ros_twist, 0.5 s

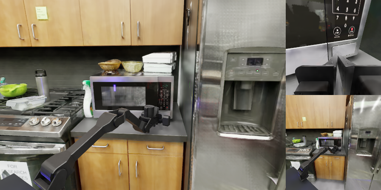R 731 -13 53, 99 10 -11, 10 -100 0, 0. Camera -218 -482 501, 81 51 -28, 53 -85 -1

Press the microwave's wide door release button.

twist: {linear: {x: 0.014, y: -0.002, z: 0.007}, angular: {x: 0.01, y: -0.01, z: -0.01}}
gripper: {position: 0.000}
